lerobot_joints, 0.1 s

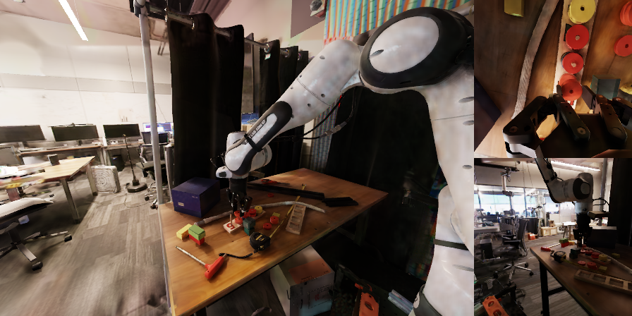R joints 8 17 -3 -120 2 137 -86, 582 54 61, 0 0 -100, -100 2 0, 36. Camera 135 471 457, 71 -66 -24, -69 -72 -3
{"j1.pos": 8.2, "j2.pos": 16.6, "j3.pos": -3.1, "j4.pos": -120.2, "j5.pos": 2.2, "j6.pos": 137.2, "j7.pos": -85.7, "grip.pos": 43}

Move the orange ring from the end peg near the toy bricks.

{"j1.pos": 8.1, "j2.pos": 17.8, "j3.pos": -3.1, "j4.pos": -120.5, "j5.pos": 2.3, "j6.pos": 138.7, "j7.pos": -85.9, "grip.pos": 0}
